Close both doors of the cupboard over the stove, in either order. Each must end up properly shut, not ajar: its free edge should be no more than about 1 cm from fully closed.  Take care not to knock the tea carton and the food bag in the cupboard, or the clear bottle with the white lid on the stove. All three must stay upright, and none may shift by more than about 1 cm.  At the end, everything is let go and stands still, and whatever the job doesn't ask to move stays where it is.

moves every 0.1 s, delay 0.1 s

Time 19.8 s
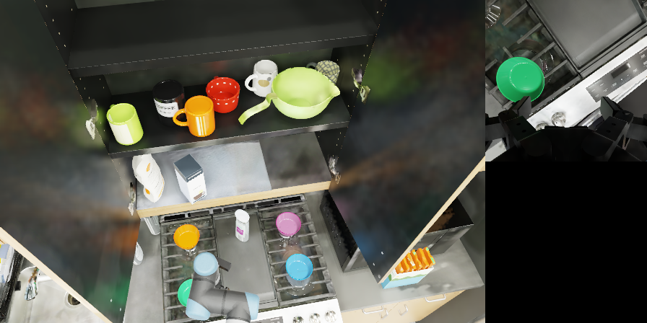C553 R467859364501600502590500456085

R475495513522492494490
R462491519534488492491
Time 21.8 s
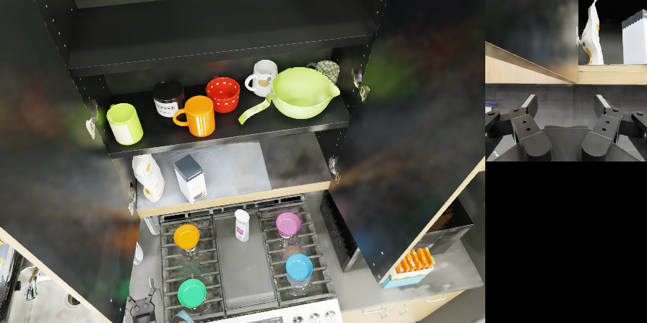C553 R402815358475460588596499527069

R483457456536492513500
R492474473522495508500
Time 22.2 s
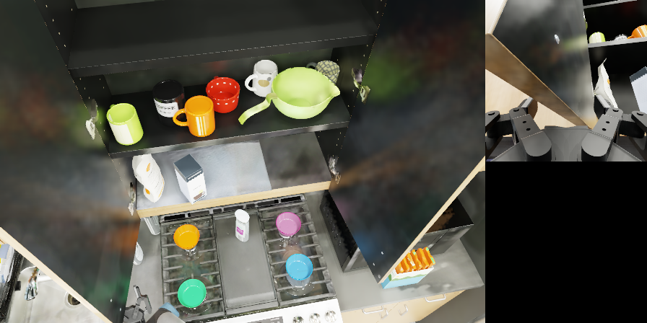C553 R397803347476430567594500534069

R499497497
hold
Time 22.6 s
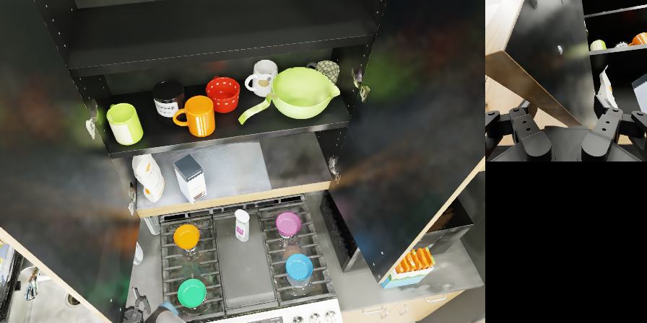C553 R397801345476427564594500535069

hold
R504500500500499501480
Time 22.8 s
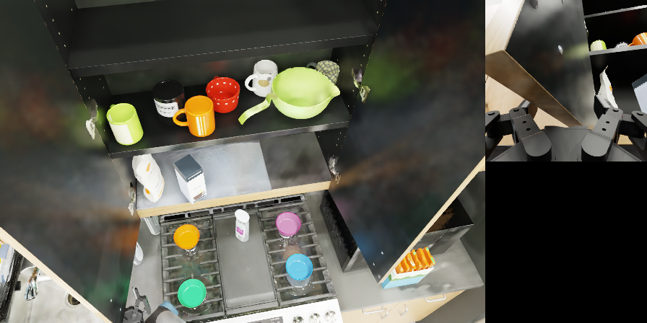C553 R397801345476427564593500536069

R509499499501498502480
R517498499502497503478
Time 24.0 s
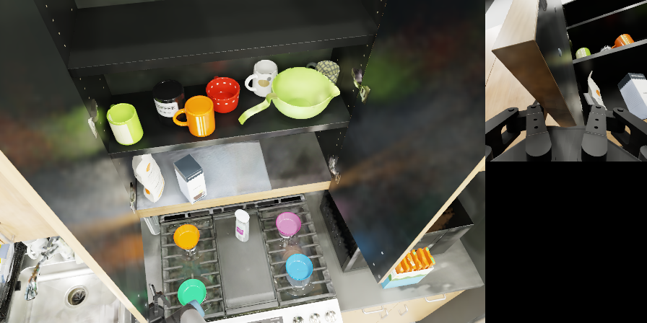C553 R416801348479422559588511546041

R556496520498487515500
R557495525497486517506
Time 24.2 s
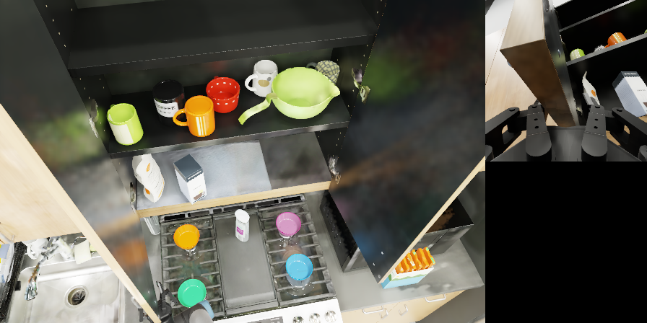C553 R422801350480422559585516551040

R558495530497485519506
R558494535497483521510
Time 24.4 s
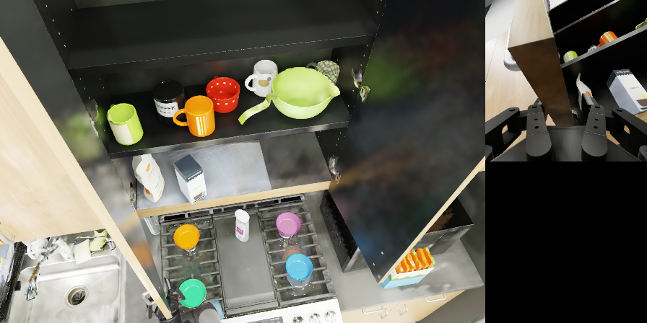C553 R429800353482421559580523555040

R557494539497482522510
R555494543497480523511
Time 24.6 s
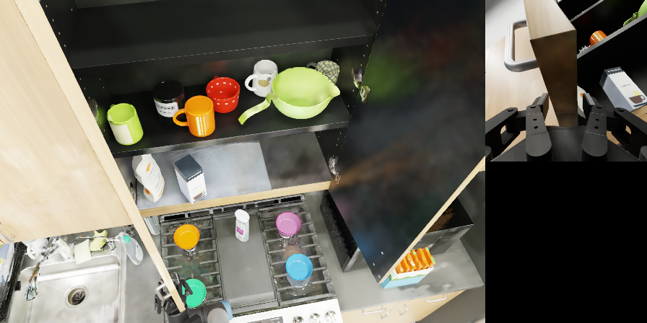C553 R436800357485420559574530560044

R553495547497479523508
R550495551498477523510
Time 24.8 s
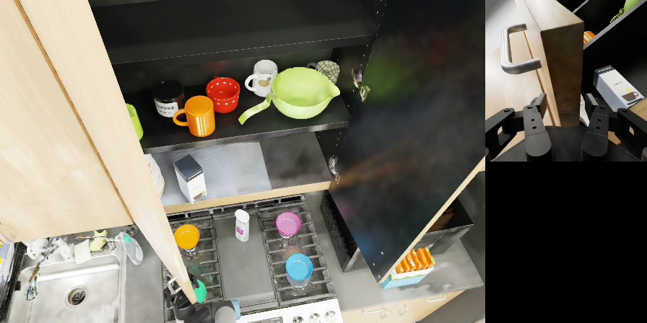C553 R442799363488420559566538565049

R547495555497476523508
R543496559497475522510
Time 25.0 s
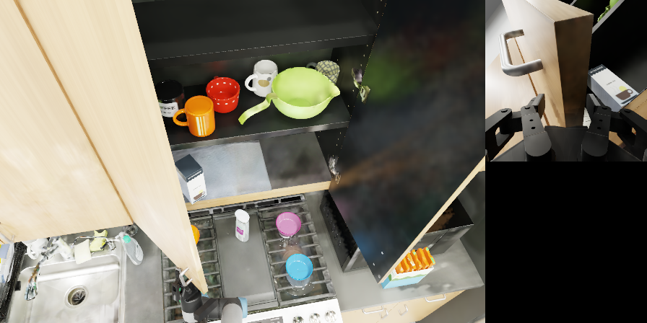C553 R448798369490420559555544570053

R539496561496474522508
R534497562496474521509
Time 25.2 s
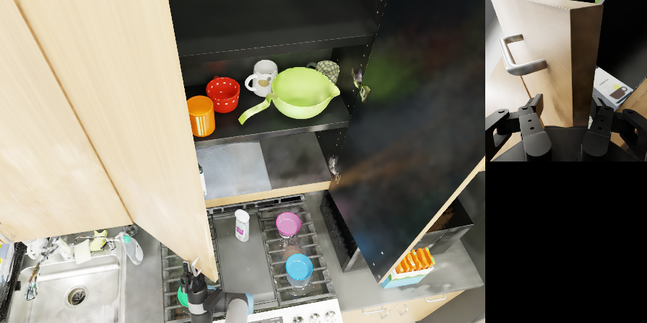C553 R454798376491419559543550575057

R530497562496473520507
R526498561495474518509
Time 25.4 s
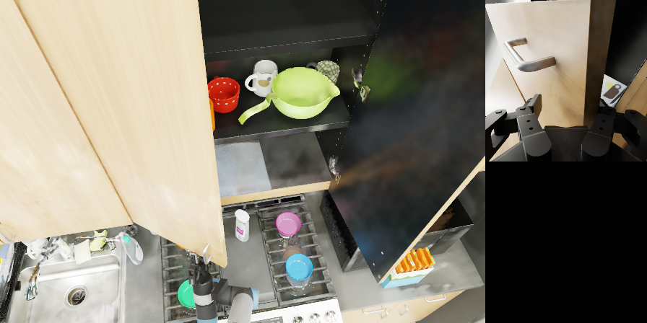C553 R458797383492420559530554578061

R522498559495475517507
R520499556494476516506
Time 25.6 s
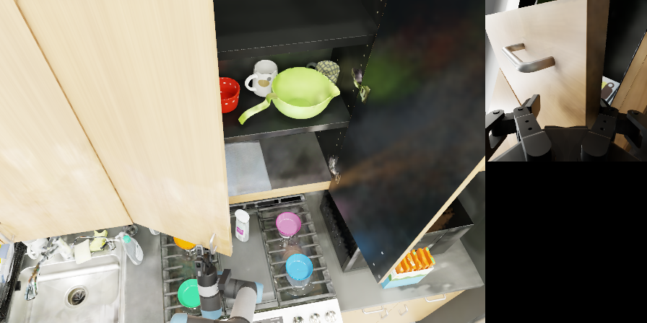C553 R461797391492420560517558580064

R518499553494477515505
R513499549494481512500
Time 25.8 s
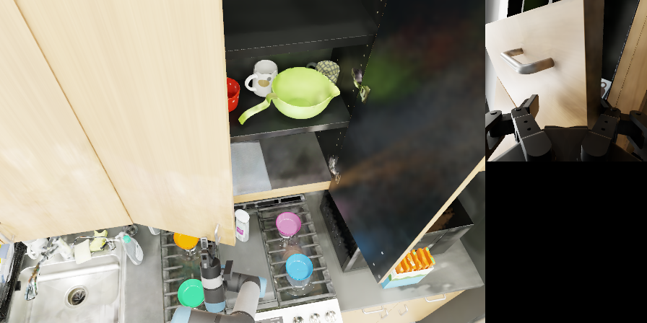C553 R463797397491421561505560580067

R508499546495485509500
R503501541496490506500
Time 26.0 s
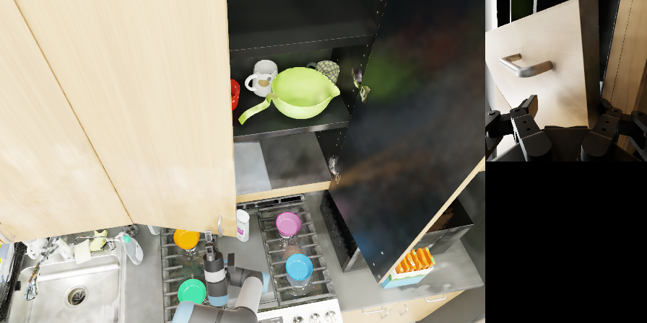C553 R465797404490422562495562578069

R500503536497494504500
R498506530498497502500
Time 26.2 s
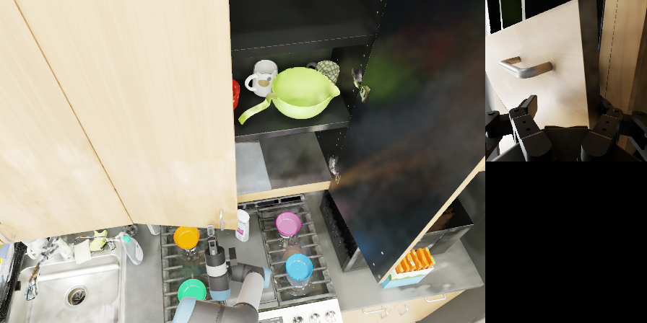C553 R466797409489423563489564576070

R497508526
R496510521
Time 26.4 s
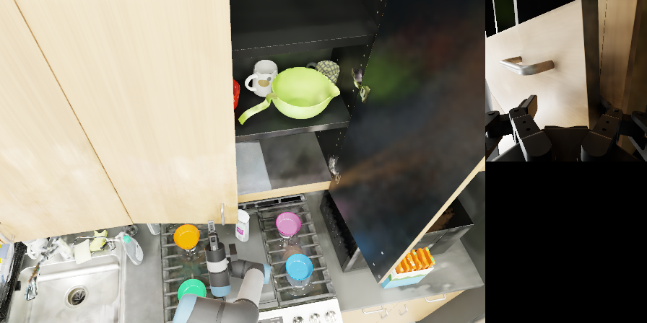C553 R466798413489423563487564576070

R496511518
R496512516
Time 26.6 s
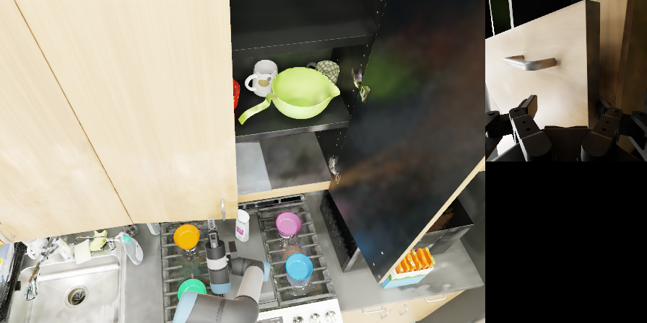C553 R465799415489424563487564575070

R497512514
R497512511
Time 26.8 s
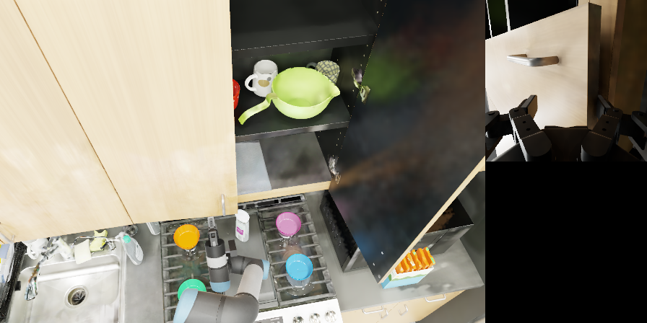C553 R465800418489424564487565575070

R498512509
R498509505
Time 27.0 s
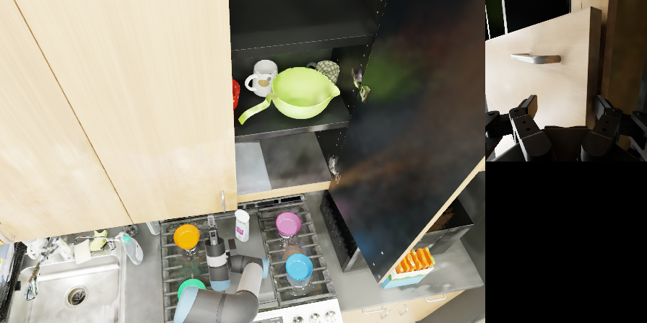C553 R465802419489424564487565575070

R498506503
R498503501
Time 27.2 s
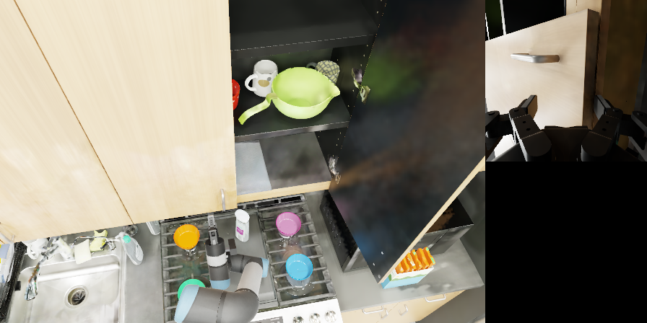C553 R465803420489424564487565575070

R499502500
R499501500
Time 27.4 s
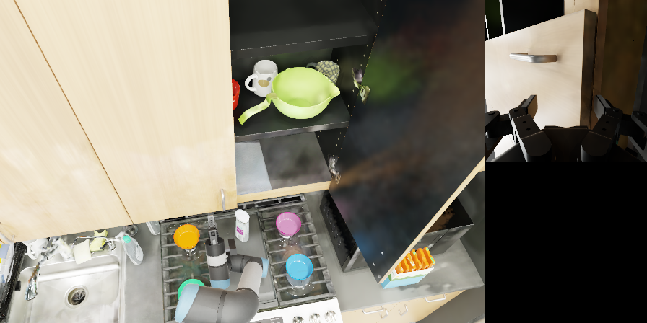C553 R464804420489424564487565575070

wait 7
R503503496
R506506492
R519507482
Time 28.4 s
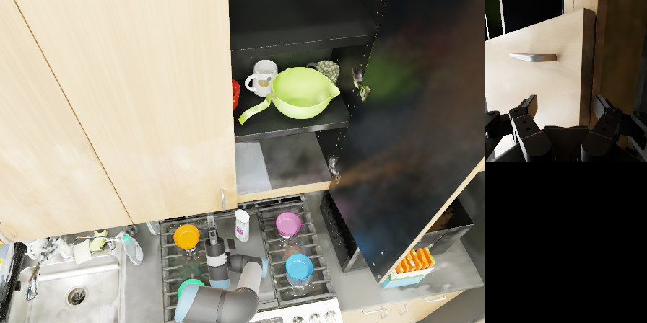C553 R464804420489424564487564575070

R532507474
R551506477502506497500
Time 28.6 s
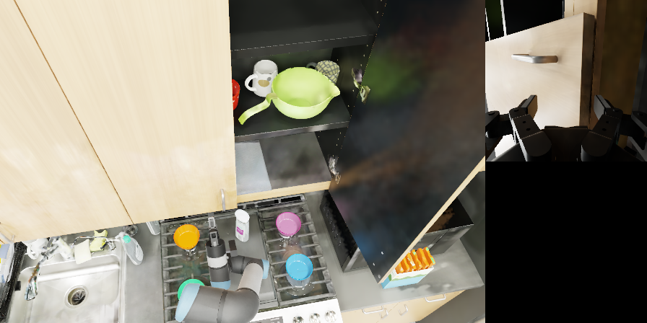C553 R466805418489424564487565575070

R567504481503511493500
R584504486505518489500
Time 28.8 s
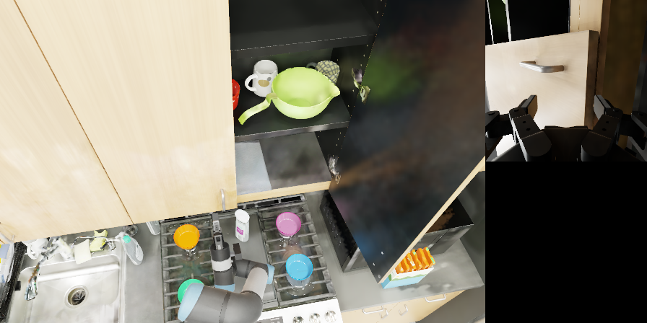C553 R471806416489423563488564576070

R598503489506523486500
R607504489506526484500
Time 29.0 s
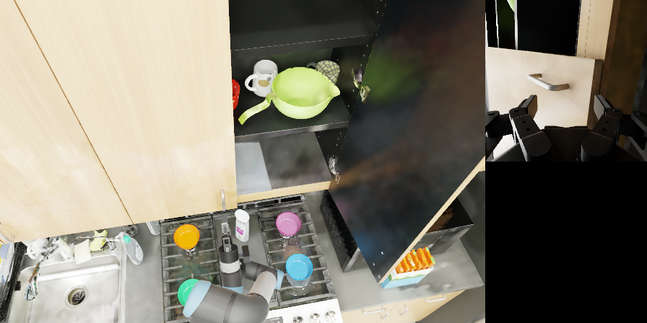C553 R481806414490423563496563577070

R613505488506528483500
R615506486505529482500
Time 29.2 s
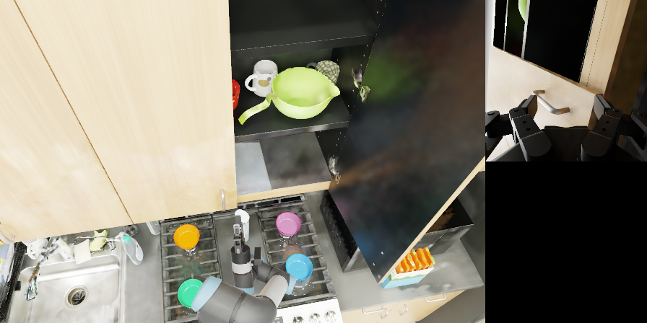C553 R493807413492421561508561579070

R616507485505529482500
R617508482504529482500
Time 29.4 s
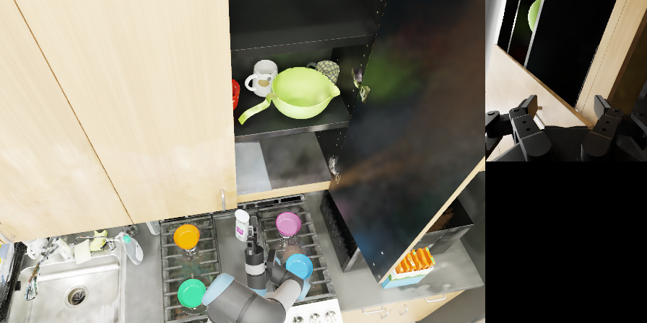C553 R507807412493420560522558579070

R617509481504529482500
R617509478503529482500
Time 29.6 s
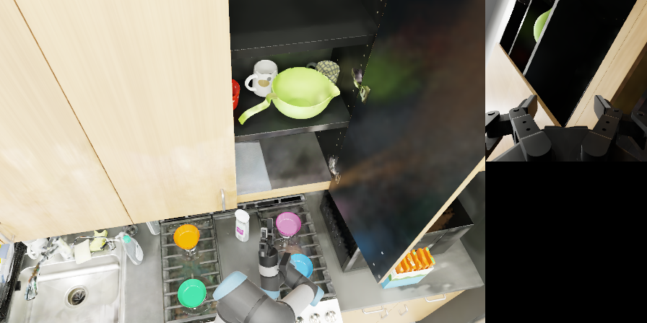C553 R521808410495420559535554576070

R616510476503529481500
R615510473503529481500
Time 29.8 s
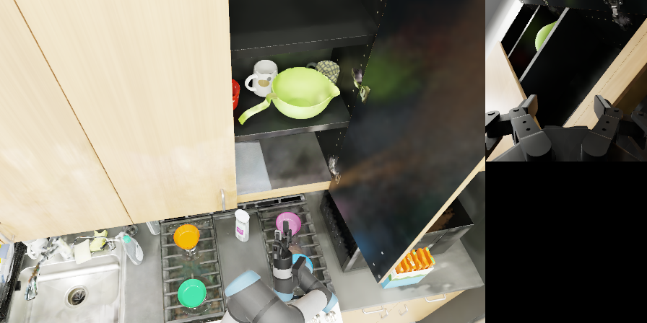C553 R535809408496419558548550572070

R615510470502529481500
R613510467502530481500
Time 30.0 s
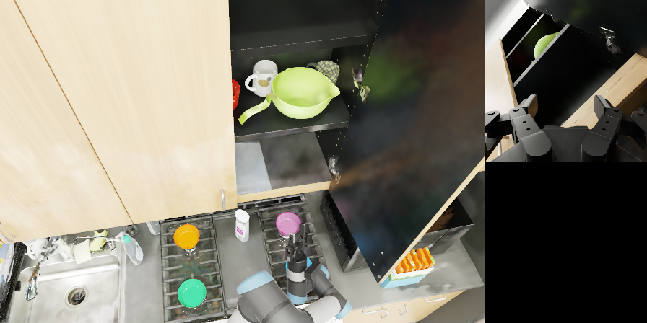C553 R549810405496418558560544566070

R613510464502531481500
R609508461503532481500
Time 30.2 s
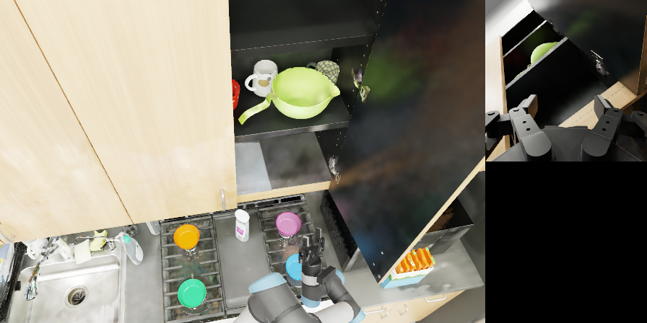C553 R562811402497418557571538559070

R606506458503533480500
R593494455504535479500
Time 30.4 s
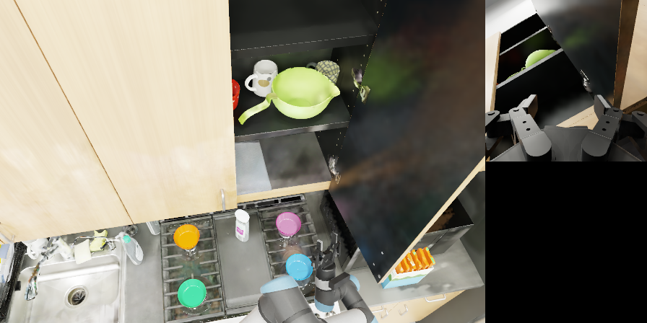C553 R576812398498418557581532549070

R581483453505535478500
R560473456505534479500
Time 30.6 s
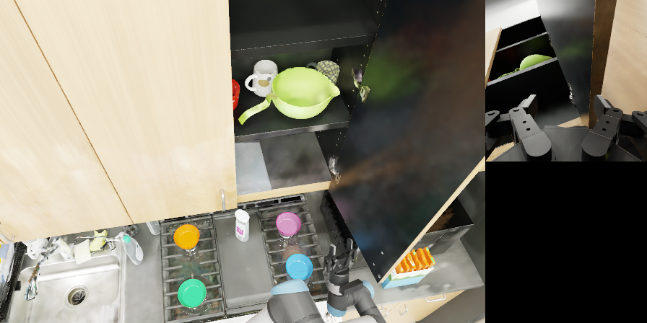C553 R588812393499417555590523537070

R543467459506533480500
R526470468505527484500
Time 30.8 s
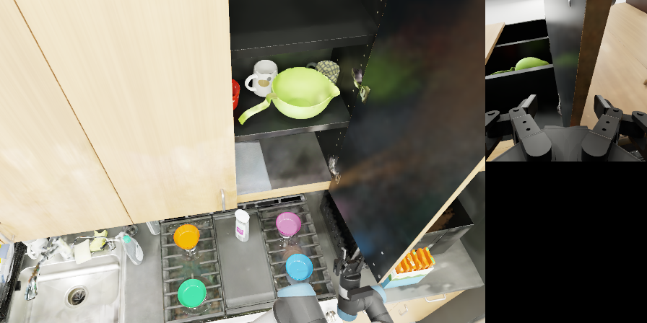C553 R596809388499416554596514524070

R514475475504522487500
R507482484502514491500
